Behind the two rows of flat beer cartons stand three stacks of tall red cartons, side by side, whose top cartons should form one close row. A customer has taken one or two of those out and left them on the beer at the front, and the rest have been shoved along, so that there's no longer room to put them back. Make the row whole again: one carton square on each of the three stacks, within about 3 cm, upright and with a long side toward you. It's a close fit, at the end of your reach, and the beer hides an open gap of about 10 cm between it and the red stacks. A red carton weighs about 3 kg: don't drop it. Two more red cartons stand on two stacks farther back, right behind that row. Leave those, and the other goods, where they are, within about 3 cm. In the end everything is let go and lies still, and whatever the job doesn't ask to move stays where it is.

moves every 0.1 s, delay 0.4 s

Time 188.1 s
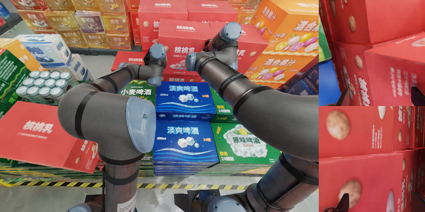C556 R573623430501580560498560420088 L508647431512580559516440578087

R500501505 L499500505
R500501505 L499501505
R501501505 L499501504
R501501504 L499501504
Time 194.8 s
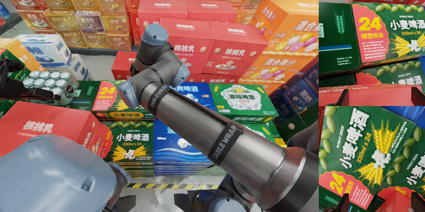C556 R468620357465593514539528412088 L384613333534587535594471481087

R432501458492490503500 L425507438505524508500
R432501458492490503500 L425509439504524508500
R432502458492490503500 L425511439504525508500
R435504461493491503500 L425513440504525508500
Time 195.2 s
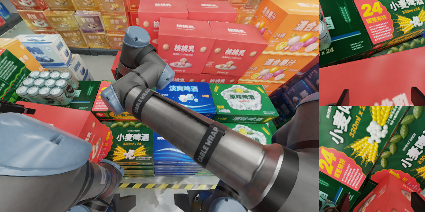C556 R452620348462592506545524414088 L366613318535588532590479461087

R439507463494491503500 L424514440503525507500
R447510468495492502500 L429518445503524506500
R454512472495493502500 L434521449503522506500
R463514478496495502500 L446524458502519505500
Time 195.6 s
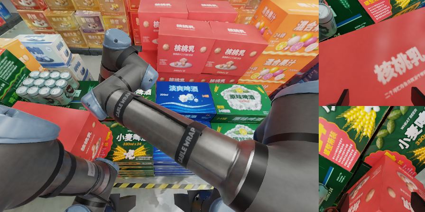C556 R435621338460591497552520417088 L348615304535589529581486443087

R471515482497496501500 L457526466502515504500
R480515487498498501500 L470525477501511503500
R486514491 L481524485501507502500
R491511495 L490518492500504501500
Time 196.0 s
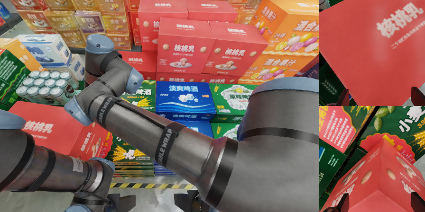C556 R422623330458590489557517420088 L330619290536590524569492428087

R495510497 L495514496
R497507498 L499509498
R498505499 L500505499
R499503499 L500503499
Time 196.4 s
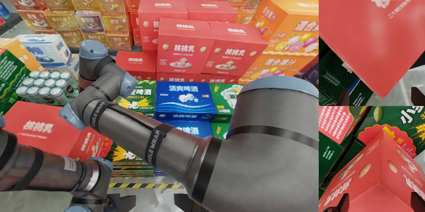C556 R417626326458590487559516421088 L322625284536591521561495421087

R499502499
hold
hold
hold
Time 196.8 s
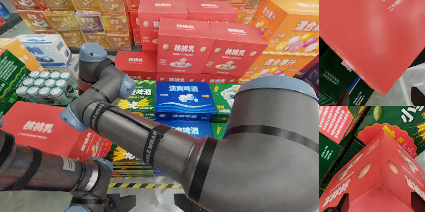C556 R416628326458590487559516421088 L321628283536591521560495420087

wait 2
R500505500 L502504501
R499509500 L504508502
R498517500500499500500 L508514503
R497523500 L510519504
R496528499 L512522505
R495530499 L513525505
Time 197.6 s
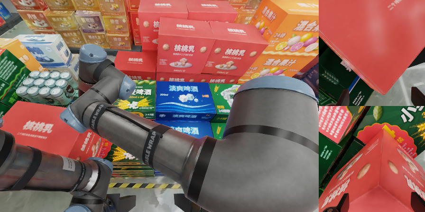C556 R416628326458590486559516421088 L321628283536591521560495420087

R495528498 L512523506
R495526498 L511521505
R496520498 L509516505
R496516498 L507512504
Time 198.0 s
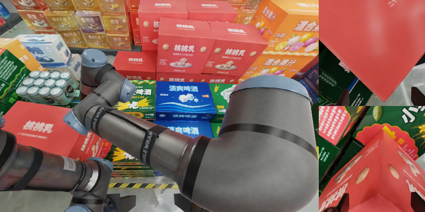C556 R415633326458590486559516421088 L323633283536591521560494420087

R497510498 L504508504
R498506499 L503504503
R499503500 L501502502
hold
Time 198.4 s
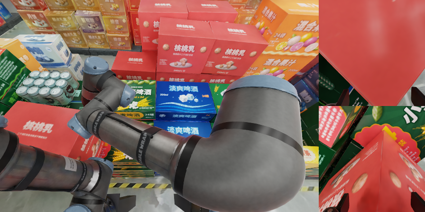C556 R414640325458590486559516421088 L326638284536591521560494420087

hold
hold
hold
hold
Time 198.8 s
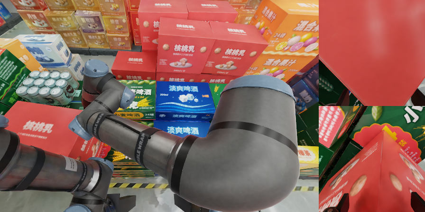C556 R413641325458590486559516421088 L327640285536591521560494420087

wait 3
R501500500500499500491 L500499500500499500491
R500500500500499500491 L500500500500499500491
R500499500500499500491 L500500500500499500491
hold
L500500499500500500495
hold
hold
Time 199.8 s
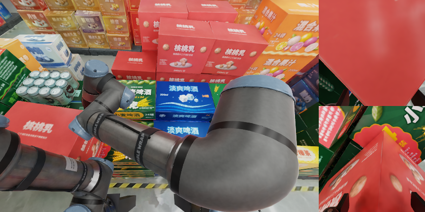C556 R413642325458590486560516421084 L327640285536591521560495420085

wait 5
R500501500500500500494 L500500500500500500494
R500501500500500500494 L500500501500500500494
R500501500500500500494 L500500501500500500494
hold
hold
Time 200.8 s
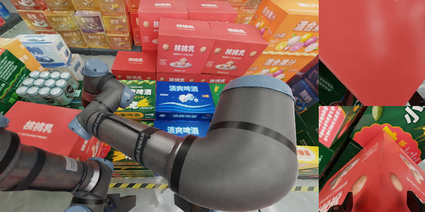C556 R413641325458590486560516422079 L327640285536591521560495420078

hold
hold
hold
hold
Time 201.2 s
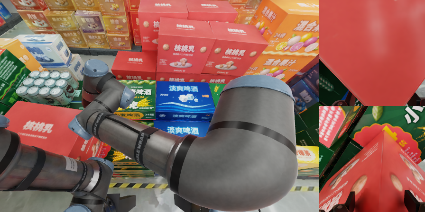C556 R413642325458590486560516422073 L327640285536591521560495420072

hold
hold
hold
R500499500500500500494 L500500500500500500494
R500499500500500500494 L500500500500500500494
R500499500500500500494 L500500500500500500494
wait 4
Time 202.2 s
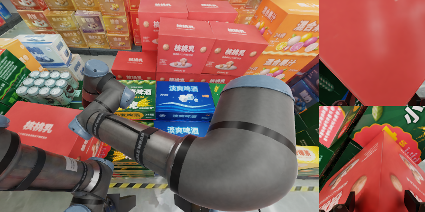C556 R413642325458590486560516422070 L327640285535591521560495420072

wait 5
R500500500500500500493 L501501499500500500489
R500500500500500500493
R500500500500500500493
hold
L501500500500500500490
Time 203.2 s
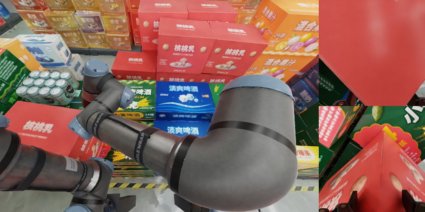C556 R413642325458590486560515422067 L327640285535591521560495420071

R500501498 L501500500500500500491
R500501498 L501500500500500500491
R500501498 L501500500500500500491
R500501498
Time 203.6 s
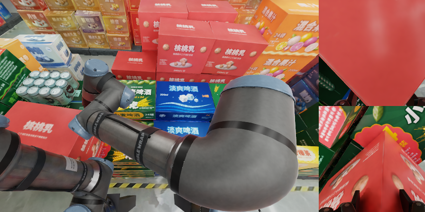C556 R413641325458590486560516422060 L326640285535591521561495421068

R500501498
R500501498
R500501498
R500501498500500500460
R500501498500500500460
R500501498500500500460
hold
R501501500499500500460 L502500499500500500460
R501501500499500500460 L502500499500500500460
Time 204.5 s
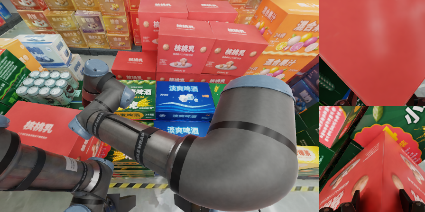C556 R413641325458590486560516422060 L326640285535591521561495421068

R501501500499500500460 L502500499500500500460
L502501499
L502501499
L502501499
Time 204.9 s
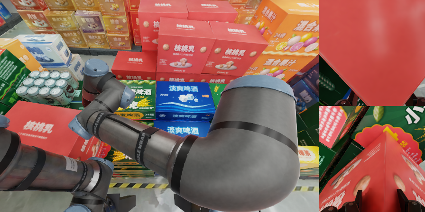C556 R413641326458590486560516421053 L326640285535591521561495421067

L502501499
L502501499
L502501499
L502501499
L502500499
L502500499
L502500499
L502500499
L502501499
L502501499
L502501499
L502500499
L502500499
L502500499
R498496500 L504497501
R496491500 L505493502
R496490500 L505491502
R495488500 L505489502
R494486501500499501490 L504487503
R495485502 L505487503500499499490
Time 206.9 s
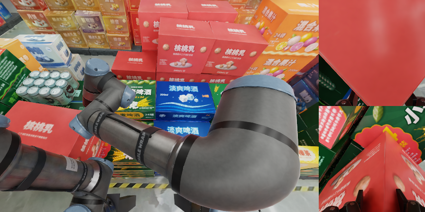C556 R414641326458590486559516421050 L326640285534591521561496421066

R495484505500497501490 L507488503
R495484507500496502490 L508488503500498499490
R495485511500495502490 L510488503500496499490
R495486514500494502490 L511489503500495500490
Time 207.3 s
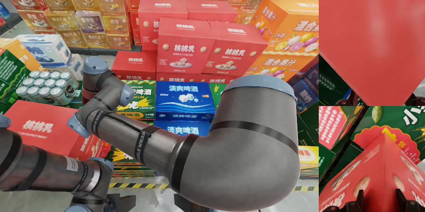C556 R414640326459590486560515421049 L326638285534592521561495421066

R495488518500493502490 L514490504500494500490
R496489521500492502490 L516492504500493499490
R496491522500492502490 L518493504501492499490
R497491523500491502490 L519494505501492499490
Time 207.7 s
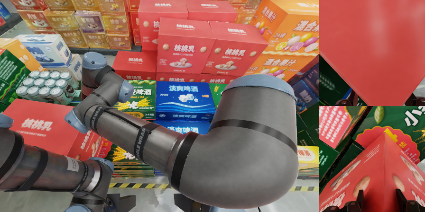C556 R414637328460590485561515422049 L327635285534591521562495422066

R498493521500492501490 L519495505501492500490
R498493520500492501490 L519496505501493500490
R498494516500493501490 L518497505500494500490
R498495513499494501490 L516497505500495500490
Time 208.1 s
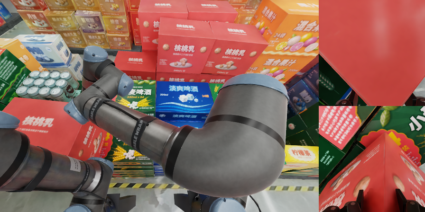C556 R414635333460590483566515426049 L330634286533592523566495425066

R497495508499496502490 L512497504500496500490
R497496505499497502490 L509497504
R496496501 L507498504
R495496499 L505498503
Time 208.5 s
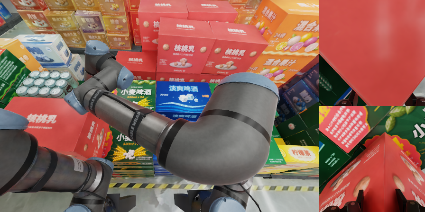C556 R415634339462590481570515430049 L334633286532592525571495429065

R495496498 L504498503
R495496498 L504498503
R495496497 L503498503
R495496497 L503498503
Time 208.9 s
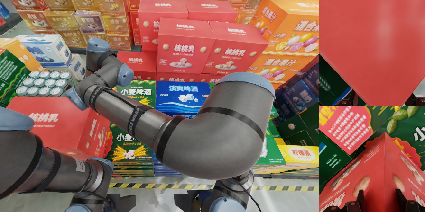C556 R415634341462590479572514432049 L335633287531592525572495431065

R495496497 L503499503
R495496497 L503499503
R495496497 L503499503
R495496497 L503499503
R495496497 L503498503
R495496497 L503498503
R499494497 L507496503
R503492498 L511494503
R508489498 L517491503
R513486498 L522489504
R519483498 L527487504
R523481498 L531485504
R527479498 L535483504
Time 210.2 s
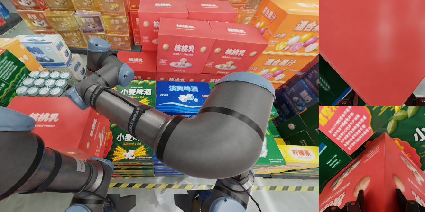C556 R416634341462590479572515432049 L336632287531592525573495432065

R530477498 L538481504
R532477498 L540480505
R533476498 L541480505
R534476498 L541479505
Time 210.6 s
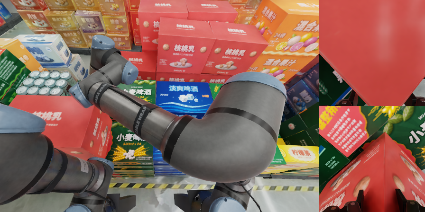C556 R421632341462590479572514432049 L341630287531592525573495432065

R534476498 L542479505
R534476498 L542479504
R534476498 L542479504
R534476498 L542480504
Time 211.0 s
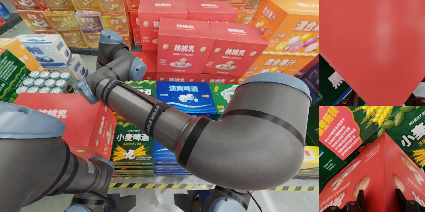C556 R429627342462590479572514432049 L350626287531592525573495431065

R534476499 L542480505
R534476499 L542480505
R534476499 L541480505
R534476498 L541479505
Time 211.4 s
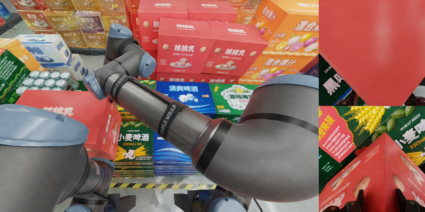C556 R439622342462590479572514432049 L359621288531592525573495431065

R534476498 L541479504
R534476498 L542479504
R534477498 L542480504501501499490
R534477499 L542480504
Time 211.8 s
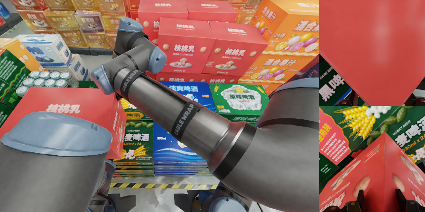C556 R448618342462590479572514432049 L368616288531592525573495431065

R534477499 L542480504
R534477499 L542480504
R534477499 L542480504
R534476499500500501490 L542479505
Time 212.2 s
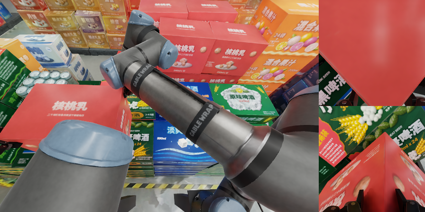C556 R457613343462590479572515432049 L377611289531592525572495431065

R533476499 L542479505
R531477501500501501490 L539480508
R529478504 L536481511
R526480508500502502490 L531483518501502500490
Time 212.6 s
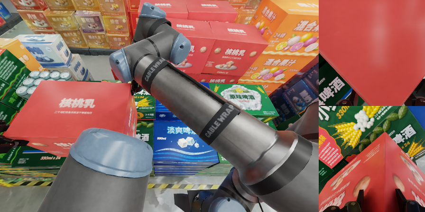C556 R466608343462590479572514432049 L386607289531592525572494431065

R523482512500502502490 L527484524
R518484518500503502490 L521486532501503500490
R513485522500504502490 L515488538501504500490
R507488527500505502490 L508491545501505500490
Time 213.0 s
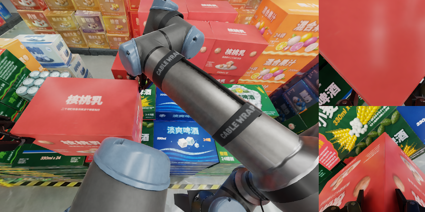C556 R474604344462590479571514431049 L394603290531592525572494431065

R504491531500505502490 L503493551501506499490
R501492534500506502490 L500494556501506499490
R499493536500506501490 L498495559501507499490
R498494537500506501490 L497496561501507499490
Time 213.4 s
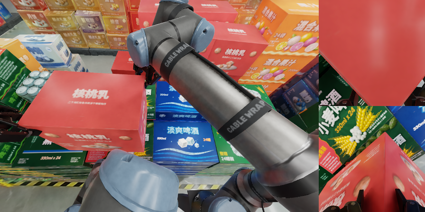C556 R480601348461590481569515429049 L398600296532592524570495429065

R497494538500507501490 L496496562501507500490
R497495539500507501490 L496497563501507500490
R496496539500507501490 L496497564501507500490
R496496540500507501490 L496497565501507500490
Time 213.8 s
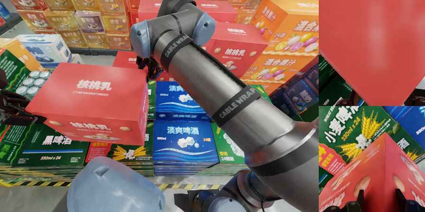C556 R482599356460590483566515426049 L398598308533592523566495425064

R496497541500507501490 L496497566501507499490
R495497542500507502490 L496497567501508499490
R495497542500507502490 L496497568501508499490
R494497543500507502490 L496498569501508499490
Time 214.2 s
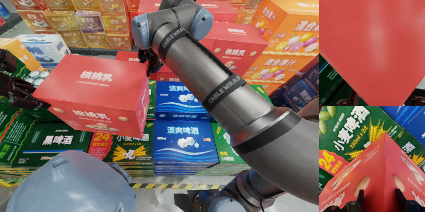C556 R482599365459590485561515422048 L395598323534592521562495422064

R494497543500507501490 L496498569501507499490
R493497543500507501490 L496498569501507500490
R493497542500507501490 L496498569501507500490
R493497542500507501490 L496498569501508500490
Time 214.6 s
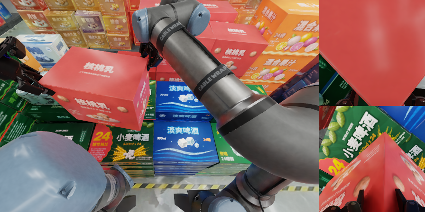C556 R482599375458590488556515419048 L393598338536592519557494418064

R493497542500506501490 L496498569501508499490
R493498542500506501490 L497498568501508499490
R493498542500506501490 L498498568501508499490
R493498541500506502490 L498498566501507499490
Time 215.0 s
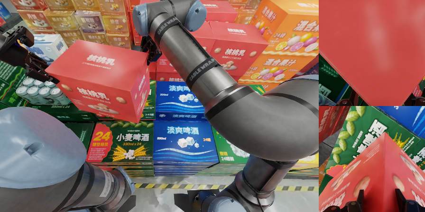C556 R482599386458590490551515415048 L390598354536592517552495415064

R492498540500506502490 L499498565501507499490
R492498536500506502490 L499498559501506499490
R492497533500505501490 L500498554501506499490
R492497528500505501490 L501498546501505499490
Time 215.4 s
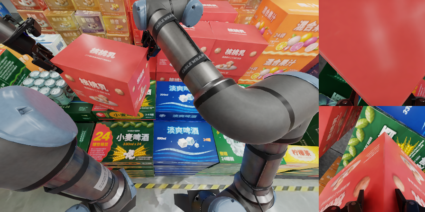C556 R481599396457590492546515413048 L388598369537592514547495412064

R493497524501504501490 L502497540501505499490
R494497516 L503497529501504499490
R494497510 L505497519
R494498506 L506497512
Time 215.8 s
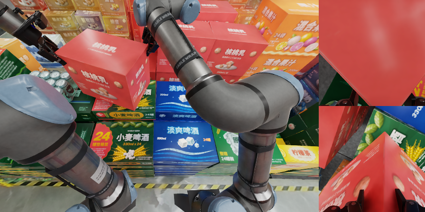C556 R481599405457590495542515410048 L386598383538592512542495410064

R494497503 L506497507
R494497501 L506497504
R494497500 L507497503
R495497500 L507497502
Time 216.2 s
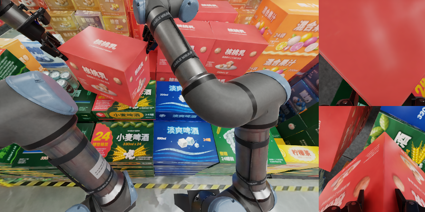C556 R480599410457590496539515409048 L385598391539592511540495408064

R495497500 L507497502
R495497500 L507497502
R494497500 L507497502
R494497499 L507497502
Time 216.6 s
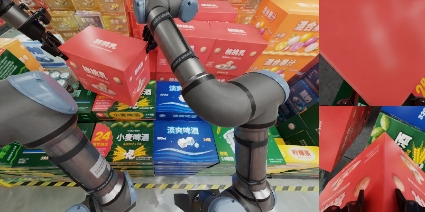C556 R480599410457590496539515409048 L385598392539592511539494408064

R494498499 L506497502
R494498499 L506497502
R494498499 L506497502
R494498502 L506498505
R494498504 L506498508
R494499507 L506499511
R494500510 L506500514
R494502512 L506501517
R494503514500500501490 L506502520
R494504515 L506504521500501499490
R494505515 L506505521
R494506513 L506506519
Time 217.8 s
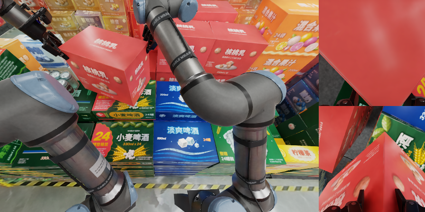C556 R480599412457590497538515409048 L385599393539592511539495408064

R494507511500501502490 L506507517501501500490
R494507508 L506507514
R494508506 L506507511
R493507504 L506507508
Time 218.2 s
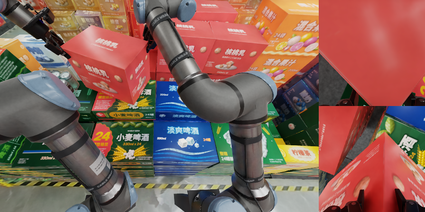C556 R480601415457590497538515409048 L385600398539592511539494408064

R493508502 L506507506
R493507501 L506507504
R493506500 L506506503
R493504499 L506504502
